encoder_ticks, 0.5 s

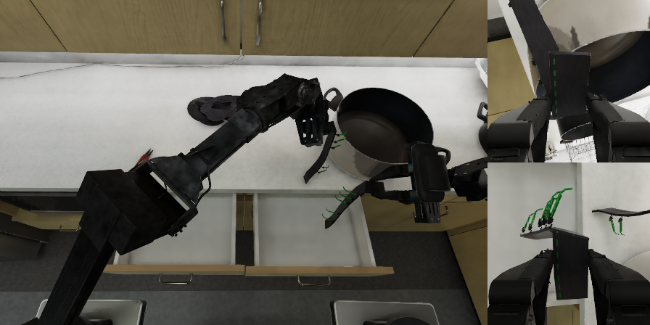R joints -23 -7 39 -141 -62 41, 302 -299 268, 23 50 -84, 97 -1 26, 27. L joints -44 50 -48 -17 56 -122, 462 -210 271, 21 -54 -81, 97 0 25, 27. Camera 97 -4 766, 46 -1 -89, 1 -100 1
1789,1972,2497,442,1338,2515,27,1545,2616,1496,1858,2681,665,27

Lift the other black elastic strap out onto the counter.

1789,1972,2497,442,1338,2515,15,1537,2604,1486,1863,2680,658,15
